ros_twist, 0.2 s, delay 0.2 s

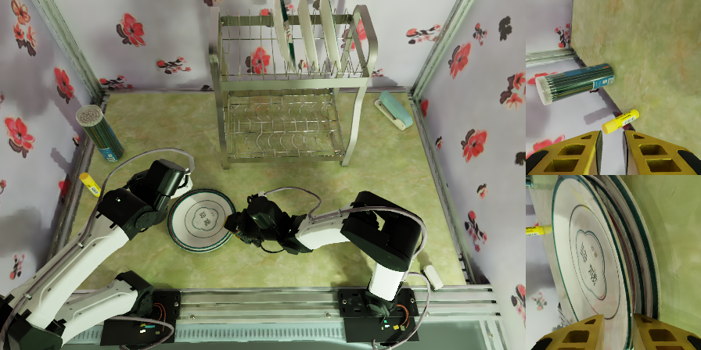R 198 82 45, 28 76 -58, -19 -55 -81, 16. L 249 274 212, 71 34 -62, -56 -27 -78, 16. Camera -171 0 951, 51 -1 -86, -1 -100 1

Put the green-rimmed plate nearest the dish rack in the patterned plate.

right_twist: {linear: {x: -0.058, y: -0.109, z: 0.061}, angular: {x: -0.20, y: 0.11, z: 0.02}}
right_gripper: {position: 0.030}
left_twist: {linear: {x: 0.000, y: 0.000, z: 0.000}, angular: {x: 0.00, y: 0.00, z: 0.00}}
left_gripper: {position: 0.016}
